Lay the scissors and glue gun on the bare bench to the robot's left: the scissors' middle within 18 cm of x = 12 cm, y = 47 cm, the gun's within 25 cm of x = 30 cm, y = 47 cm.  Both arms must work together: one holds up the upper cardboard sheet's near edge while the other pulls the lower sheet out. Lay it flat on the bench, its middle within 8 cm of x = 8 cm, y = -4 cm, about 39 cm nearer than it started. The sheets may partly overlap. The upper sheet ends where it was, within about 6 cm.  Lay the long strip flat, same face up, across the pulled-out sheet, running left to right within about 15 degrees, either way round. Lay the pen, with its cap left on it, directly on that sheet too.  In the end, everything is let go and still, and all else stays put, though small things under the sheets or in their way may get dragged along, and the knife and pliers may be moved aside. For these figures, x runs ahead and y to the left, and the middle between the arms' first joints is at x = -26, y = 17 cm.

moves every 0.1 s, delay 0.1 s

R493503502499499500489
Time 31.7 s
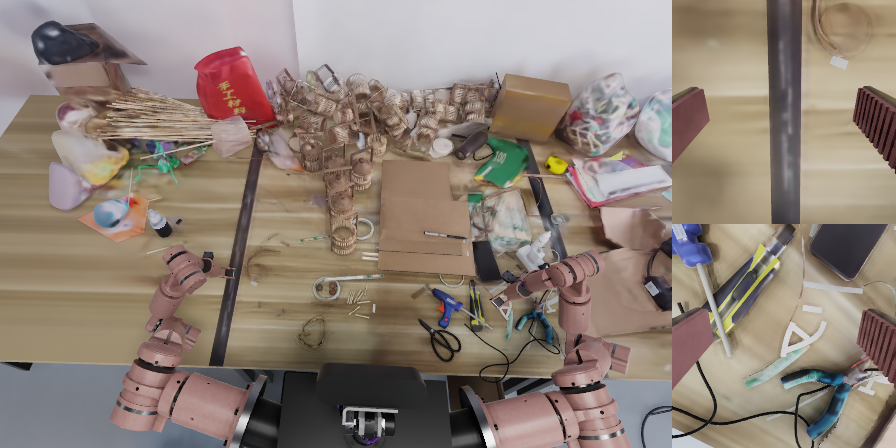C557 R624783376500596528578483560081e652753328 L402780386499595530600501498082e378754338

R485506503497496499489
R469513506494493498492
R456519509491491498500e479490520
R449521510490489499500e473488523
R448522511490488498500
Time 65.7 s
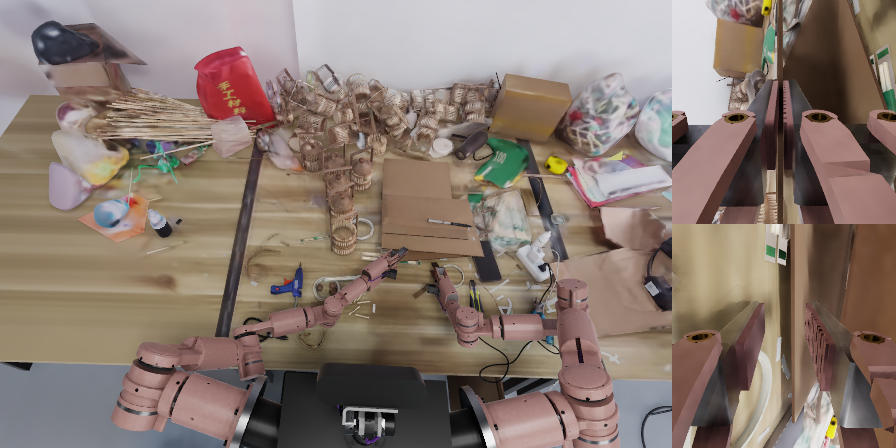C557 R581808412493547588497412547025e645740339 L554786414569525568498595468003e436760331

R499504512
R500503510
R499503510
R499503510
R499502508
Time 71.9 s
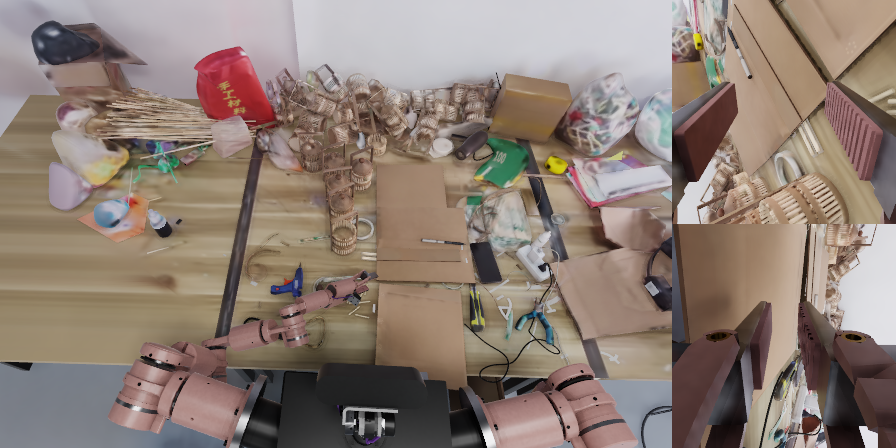C557 R561800324497535594495406535016e618774275 L518787386570555545455584468054e406768327

R507494562491502497500 L439492498501513501500
R506494562491502496500 L456495499500509500500
R506494562491501496500 L471498501500505501500
R506494562489503498500 L487500500
R505494561487505500500 L496500501
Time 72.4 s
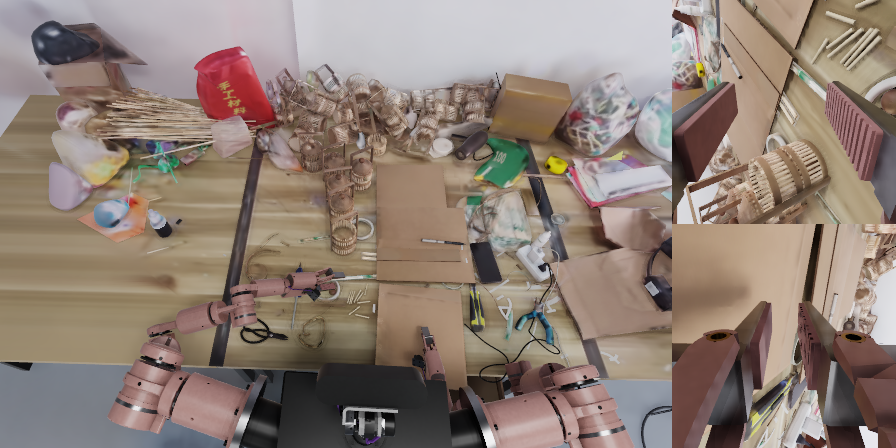C557 R566798356503554584490416554016e619773299 L497784386576555534451583475054e378760332

R502495556478514507500
R501496551470523514500 Le502504496
R498495547469525516500 Le503504496
R498496545469525515500
R497498545469523516540
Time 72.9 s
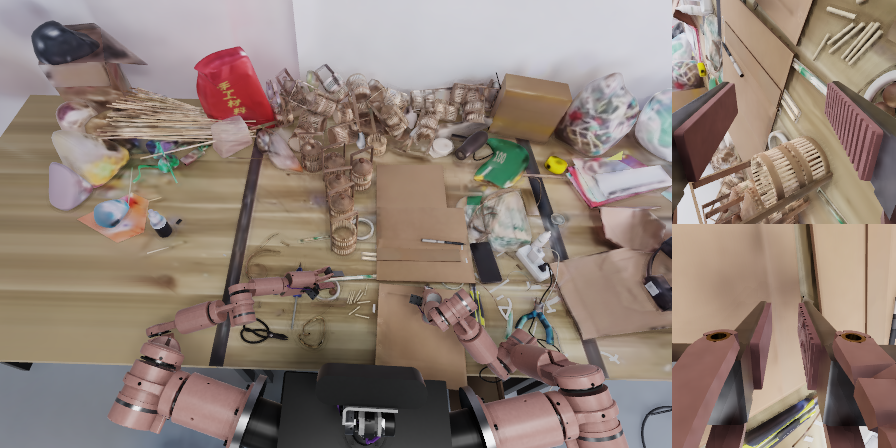C557 R568798383510591541532458585016e605763322 L498784386576555534451584476054e378760332

R498500544470520516540
R501502552483498520539
R502502560497478525521
R511507557500478524509
R511508553500479523500
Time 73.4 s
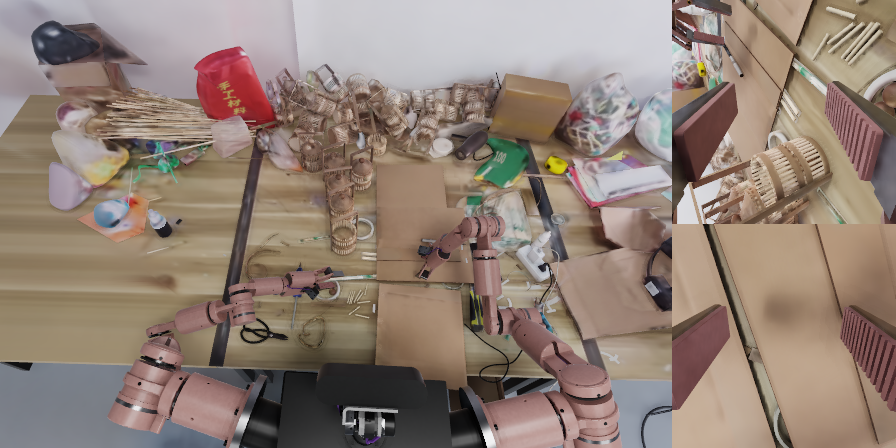C557 R568801411469594512527497596068e604746343 L498784386576555534451584476054e378760332

R508505537500486515500
R506501522499492509500
R502499510500496505500
R501497502
hold
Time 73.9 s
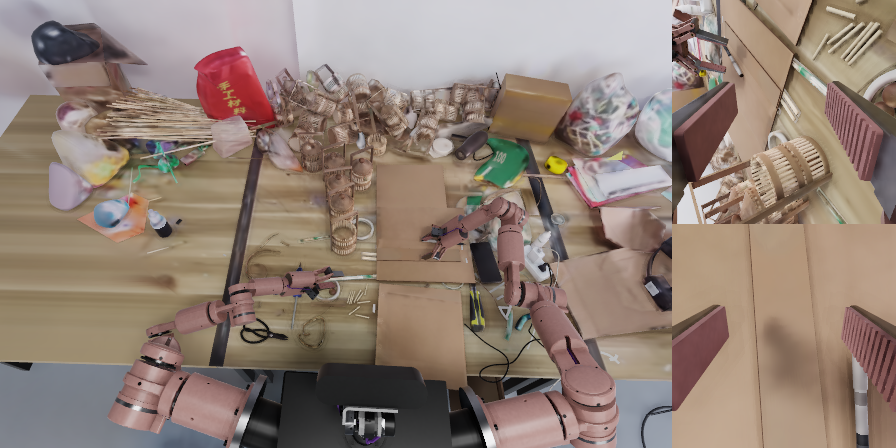C557 R571802423452587507512498599068e613732353 L498784386576555534451584476054e378760332

hold
hold
R497510501500500500496
R494519503500501500500
R494519501
R496517500
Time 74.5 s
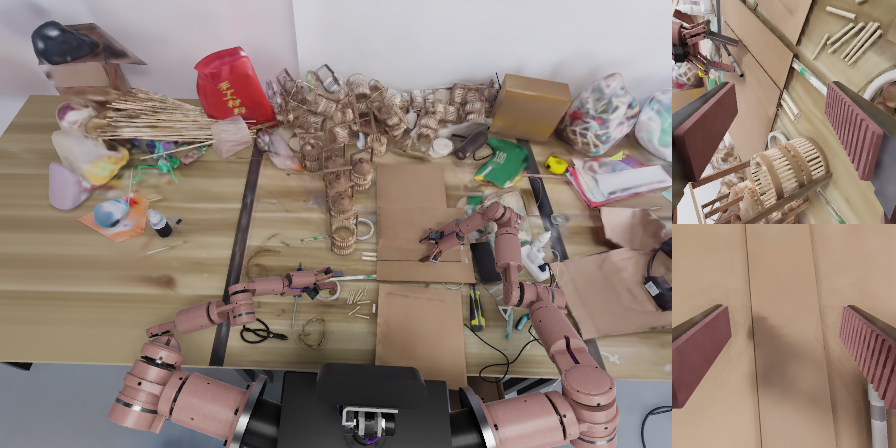C557 R569809424452588507513499599065e612732353 L498784386576555534451584476054e378760332

R498513500
R498510500
R499506500500500500460
R499502500500500500460
R500501500500500500460
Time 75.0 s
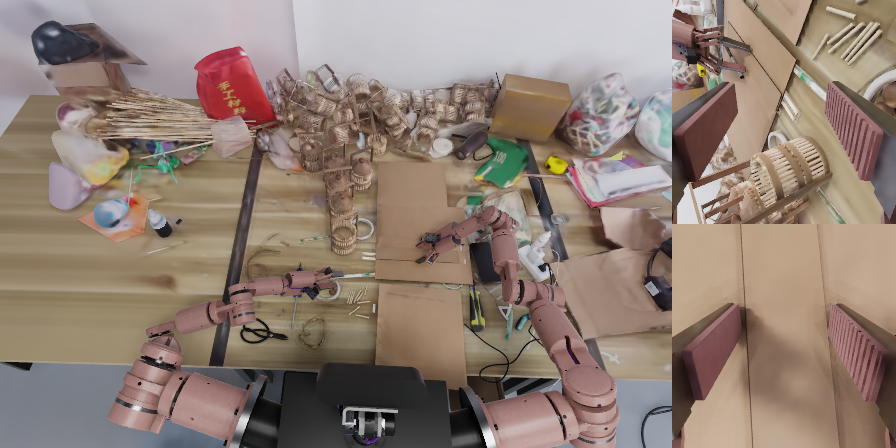C557 R568812425452587508513499599049e612730354 L498784386576555534451584476054e378760332

R500501499500500500460
R500501499500500500460
R500501500500500500460
hold
hold
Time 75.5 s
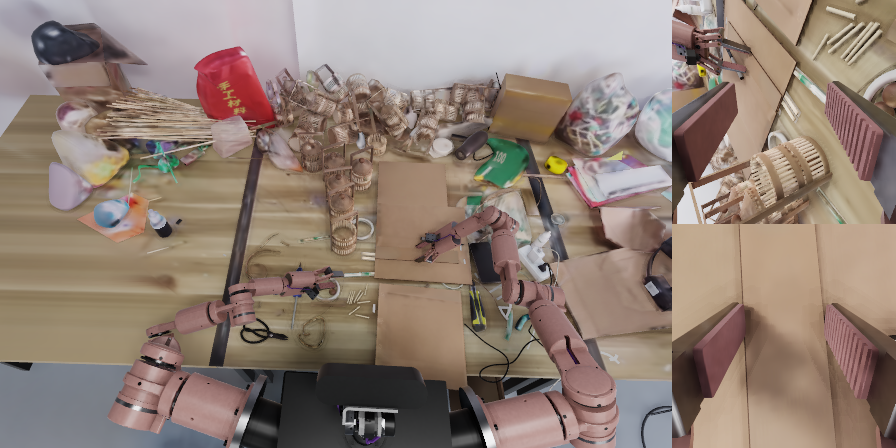C557 R568812425452587508514498599049e611731354 L498784386576555534451584476054e378760332

hold
R500493499
R500486499
R500488493
R499491487
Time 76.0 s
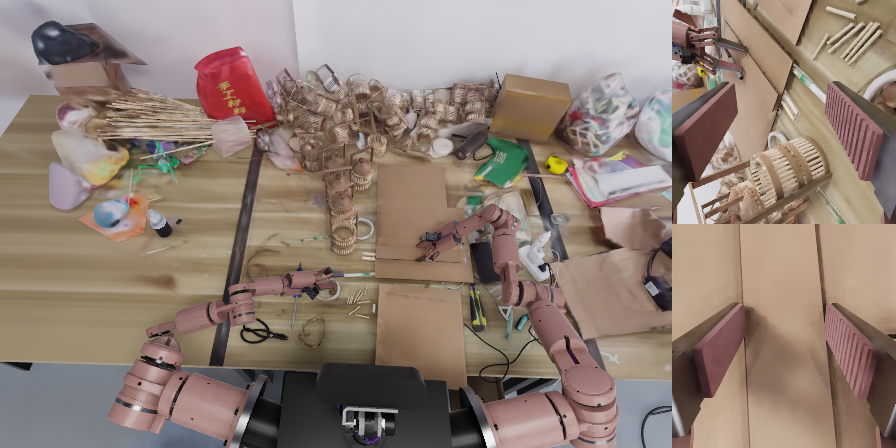C557 R568808423452587508514499599049e612735351 L498784386576555534451584476054e378760332

R499497482
R499500479
R499501476
R498501473
R498502469500501501490
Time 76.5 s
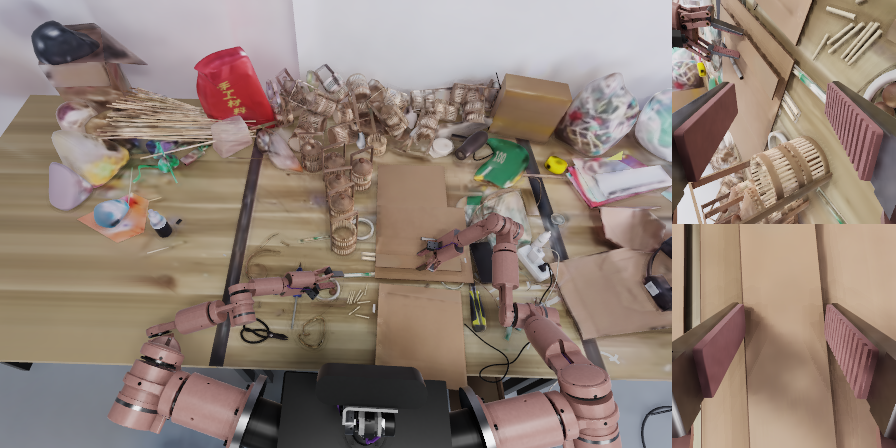C557 R567807411452587508514499599049e613749342 L498784386576555534451584476054e378760332

R498502467
R497503464
R497503463
R497505461501500501490
R497506460
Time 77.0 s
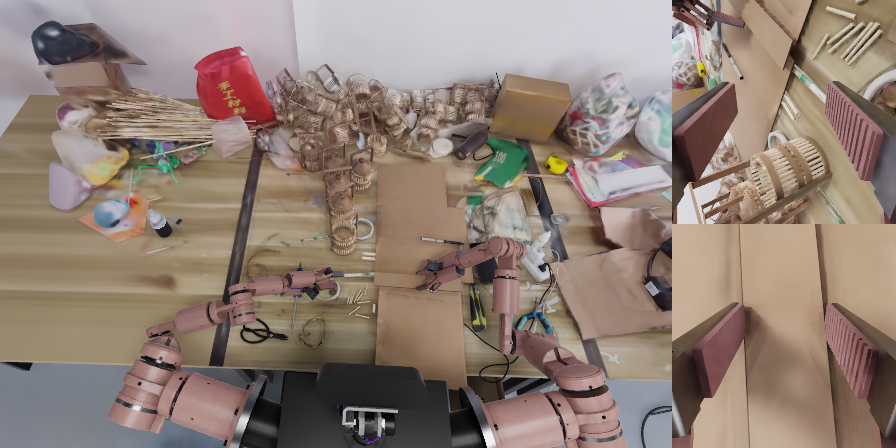C557 R565808391451587509515498599049e614763327 L498784386576555534451584476054e378760332

R497506457500501501490
R496506455
R497509461
R498511468
R499511482
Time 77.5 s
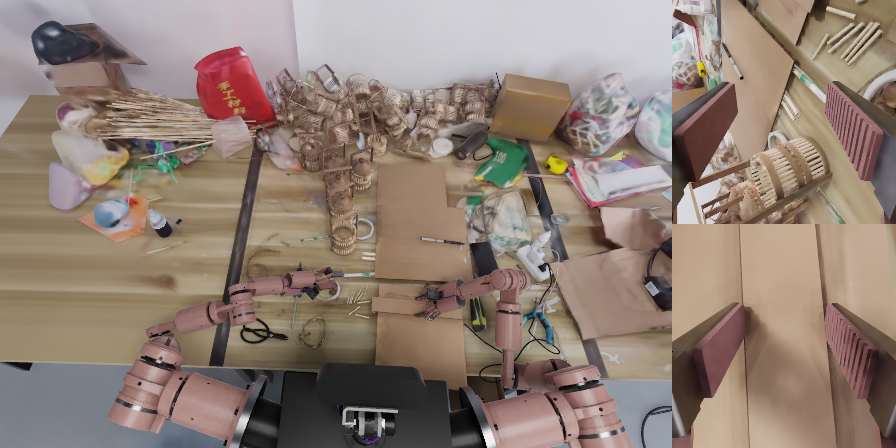C557 R562812370450586510516498599049e615772311 L498784386576555534451584476054e378760332

R499510493
R500506498500500500514
R500502499500500500514
R500501499500500500512
hold
